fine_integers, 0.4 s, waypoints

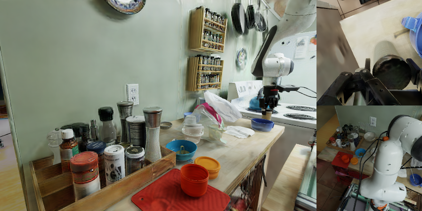R 304 -350 79, -1 0 -100, 35 94 0, 57. Camera 63 758 303, 74 -65 -19, -66 -75 1
30356,-35033,7864,-5548,-30839,5,5664

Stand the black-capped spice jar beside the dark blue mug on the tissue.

30385,-35077,7860,-5499,-30894,52,7805
